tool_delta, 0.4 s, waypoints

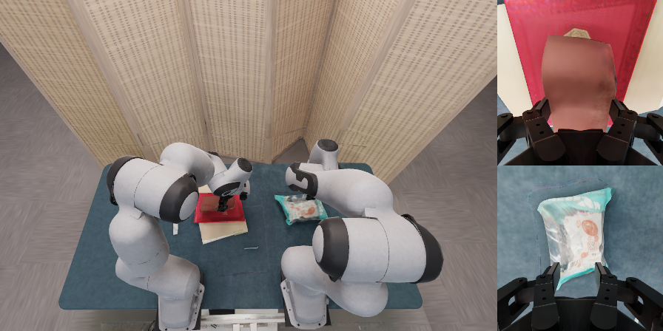R 268 969 525, 0 100 -1, 5 -1 -100, 42. L -133 1081 531, -39 92 -3, 7 0 -100, 68. Camera 1159, 1 82 57, 100 -1 0

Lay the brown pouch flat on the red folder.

R500500500500500500499 L512497519501500503460
